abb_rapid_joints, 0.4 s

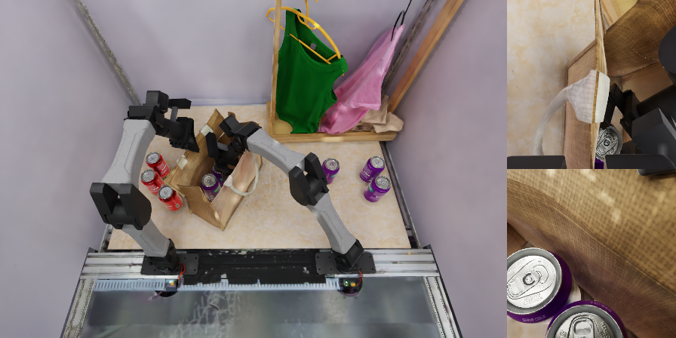R joints 44 138 127 -54 -38 -50, 336 125 83, -18 67 -72, 97 22 -4, 74. L joints -3 98 99 -68 31 10, 344 207 213, 30 -53 -79, -40 -83 40, 3. Camera -159 -17 942, 50 3 -86, 0 -100 -3
T_ROB_R: MoveAbsJ [43.8,138.3,127.5,-54.1,-37.5,-49.5], vmax, fine, tool0;
T_ROB_R: g_MoveTo 74.0;
T_ROB_L: MoveAbsJ [-3.1,98.4,98.9,-68.0,30.9,10.0], vmax, fine, tool0;
T_ROB_L: g_MoveTo 2.8;

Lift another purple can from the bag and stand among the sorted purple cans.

T_ROB_R: MoveAbsJ [44.2,137.1,125.9,-51.6,-37.2,-48.5], vmax, fine, tool0;
T_ROB_L: MoveAbsJ [-3.2,98.7,98.9,-68.5,29.9,10.1], vmax, fine, tool0;
T_ROB_L: g_MoveTo 0.0;
